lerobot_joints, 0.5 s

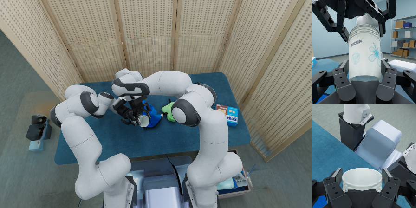R joints 14 30 30 -96 -2 78 138, 341 75 220, -61 -35 -71, -63 75 18, 73. L joints 31 46 -22 -110 -37 73 107, 379 122 160, -64 -76 8, -77 64 -1, 59. Camera -194 5 1187, 56 -1 -83, -5 -100 -2
{"right_j1.pos": 14.1, "right_j2.pos": 29.6, "right_j3.pos": 30.2, "right_j4.pos": -95.9, "right_j5.pos": -2.4, "right_j6.pos": 78.0, "right_j7.pos": 138.1, "right_grip.pos": 86, "left_j1.pos": 30.9, "left_j2.pos": 45.9, "left_j3.pos": -22.5, "left_j4.pos": -110.1, "left_j5.pos": -36.9, "left_j6.pos": 73.3, "left_j7.pos": 107.2, "left_grip.pos": 70}

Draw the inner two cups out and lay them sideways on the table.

{"right_j1.pos": 12.6, "right_j2.pos": 25.6, "right_j3.pos": 30.7, "right_j4.pos": -99.3, "right_j5.pos": -1.0, "right_j6.pos": 77.7, "right_j7.pos": 136.9, "right_grip.pos": 86, "left_j1.pos": 30.9, "left_j2.pos": 45.9, "left_j3.pos": -22.5, "left_j4.pos": -110.2, "left_j5.pos": -36.9, "left_j6.pos": 73.3, "left_j7.pos": 107.2, "left_grip.pos": 69}
